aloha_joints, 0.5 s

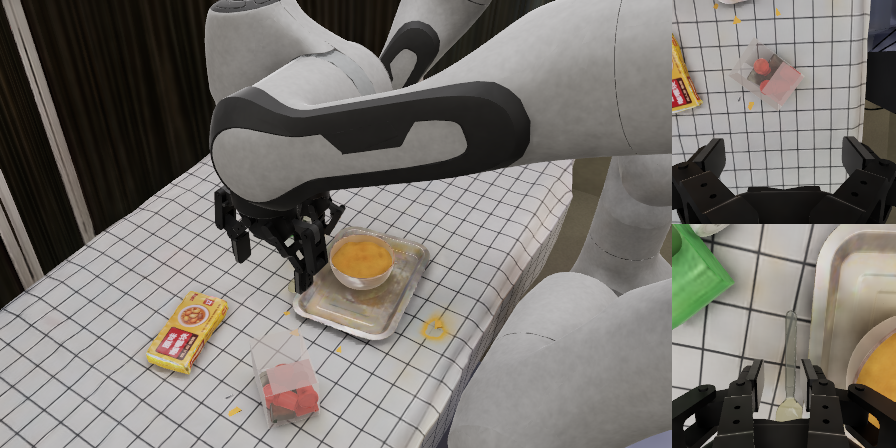R joints 11 21 10 -131 2 152 51, 492 -52 58, -3 8 -100, -98 -21 1, 28. L joints 0 -41 0 -154 1 113 46, 327 247 310, -1 1 -100, -100 3 1, 85. Camera -42 672 859, 42 -64 -65, -84 -55 0
[-0.005, -0.710, -0.004, -2.684, 0.010, 1.964, 0.798, 1.00, 0.186, 0.359, 0.180, -2.294, 0.039, 2.652, 0.889, 0.33]

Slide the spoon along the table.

[-0.005, -0.710, -0.004, -2.684, 0.010, 1.964, 0.798, 1.00, 0.205, 0.408, 0.164, -2.273, 0.013, 2.687, 0.914, 0.33]
